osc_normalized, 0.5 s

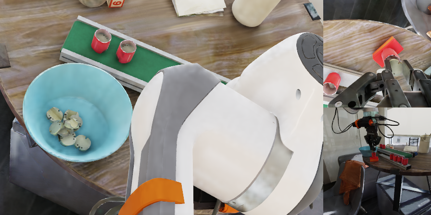R 494 -258 92, 3 6 -100, 6 100 6, 25. Camera 298 0 711, 40 -34 -85, -14 -94 31

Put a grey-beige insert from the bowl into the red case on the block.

[-0.005, -0.001, -0.040, 0.003, 0.003, 0.049, 1.00]
